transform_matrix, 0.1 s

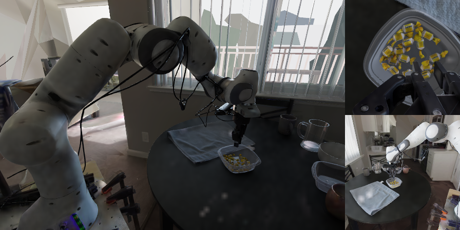R 711 -66 112, -2 0 -100, 95 30 -1, 26. Camera 35 -514 601, 51 75 -41, 82 -57 -1
matrix: -0.297 0.955 -0.015 0.711 0.955 0.297 0.002 -0.066 0.007 -0.014 -1.000 0.112; gripper: 0.026

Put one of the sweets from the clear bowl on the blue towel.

matrix: -0.355 0.935 -0.004 0.723 0.935 0.355 0.002 -0.066 0.003 -0.003 -1.000 0.069; gripper: 0.027
